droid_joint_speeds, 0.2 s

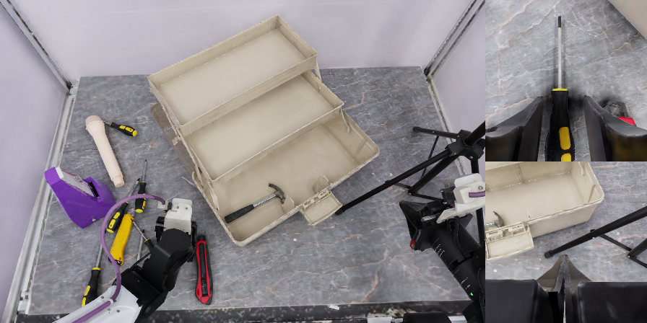R joints 0 28 40 -31 -12 -4, 229 -264 246, 92 22 -31, 24 -97 0, 0. L joints -38 70 14 15 -25 -15, 252 189 22, 80 -9 -60, -16 -99 -6, 37. Camera 28 37 842, 45 0 -89, -3 -100 -1

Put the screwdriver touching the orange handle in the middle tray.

[0.00, 0.00, 0.00, 0.00, 0.00, 0.00, 1.00, 0.00, 0.02, -0.01, 0.02, 0.00, 0.00, 0.58]
